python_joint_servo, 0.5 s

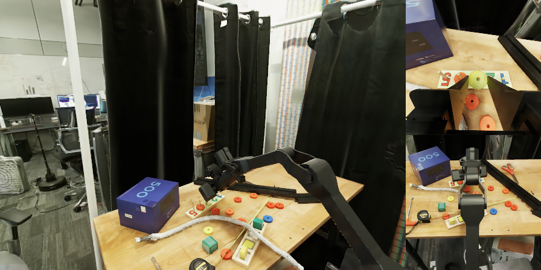R joints -9 134 105 -17 -9 -9, 609 -69 79, 70 4 -71, 6 -100 0, 33. Camera 51 474 541, 71 -65 -25, -68 -73 -3
arm.servo_j([-0.155, 2.334, 1.825, -0.289, -0.150, -0.155])
arm.gripper.move(0.033)

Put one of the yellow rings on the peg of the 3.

arm.servo_j([-0.144, 2.401, 1.887, -0.287, -0.137, -0.158])
arm.gripper.move(0.026)
